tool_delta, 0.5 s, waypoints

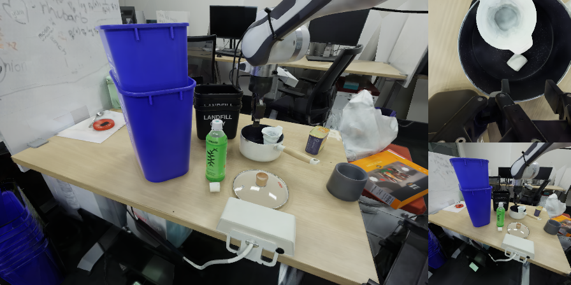R 159 334 689, 1 100 0, -4 0 -100, 46. Camera 469, 1 53 85, 100 -3 0

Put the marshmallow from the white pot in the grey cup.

R497500577499511497501
